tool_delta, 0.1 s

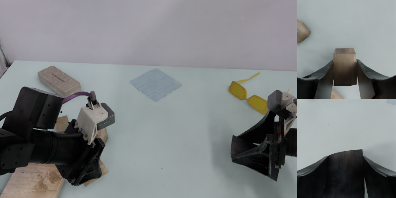R 214 468 362, -89 26 38, 39 1 92, 61. L -116 488 325, 58 69 43, 61 -1 -79, 38. Camera 565, 1 67 75, 100 -1 0

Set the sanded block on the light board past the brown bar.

R500500500500500500482 L485463479517501484462
